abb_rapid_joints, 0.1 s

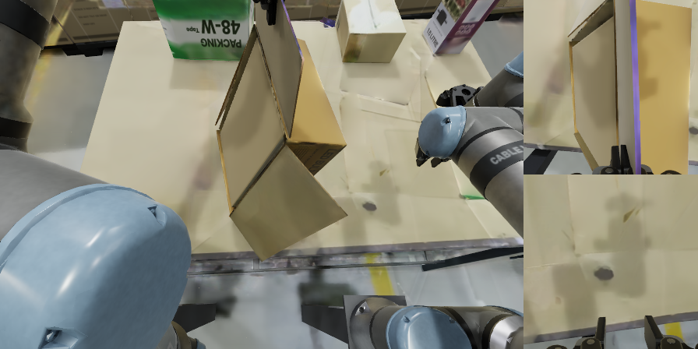R joints -90 -81 -122 -67 90 5, 394 -436 315, 0 0 -100, -8 -100 0, 36. L joints -110 -109 -46 -115 90 -31, 519 -18 613, 0 0 -100, 19 -98 0, 4. Camera 64 -4 900, 44 0 -90, 1 -100 1
T_ROB_R: MoveAbsJ [-89.8,-80.9,-122.3,-66.9,90.0,4.8], vmax, fine, tool0;
T_ROB_R: g_MoveTo 35.6;
T_ROB_L: MoveAbsJ [-109.6,-109.4,-46.2,-114.8,90.2,-30.7], vmax, fine, tool0;
T_ROB_L: g_MoveTo 4.5;

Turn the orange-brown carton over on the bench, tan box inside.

T_ROB_R: g_MoveTo 36.4;
T_ROB_L: MoveAbsJ [-110.4,-110.3,-44.8,-115.2,90.2,-26.1], vmax, fine, tool0;
T_ROB_L: g_MoveTo 0.0;
